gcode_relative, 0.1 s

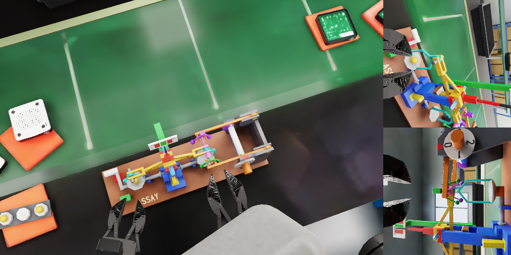R 288 -78 203, 99 1 14, -1 100 0, 27. L 308 144 119, 79 -39 -48, -45 -89 -2, 27. Camera 153 38 1142, 28 -9 -96, -32 -95 0

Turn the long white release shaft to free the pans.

T1 G91 G1 X0.0 Y0.0 Z0.0 A0.0 B0.0 C0.0 S27.5
T2 G91 G1 X0.7 Y3.0 Z-1.7 A1.4 B2.6 C-3.1 S26.2
